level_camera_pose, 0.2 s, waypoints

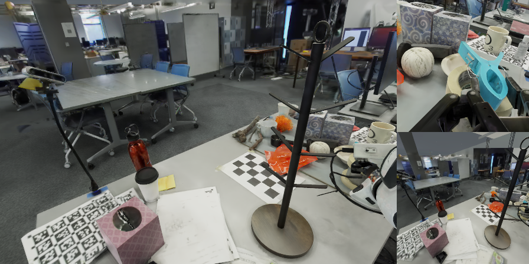R 548 406 518, 50 23 84, 87 -18 -47, 37. Camera 542, -3 46 89, 100 6 0
R637602380550523584587482453037

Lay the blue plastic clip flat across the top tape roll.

R637603380551525582586481452054
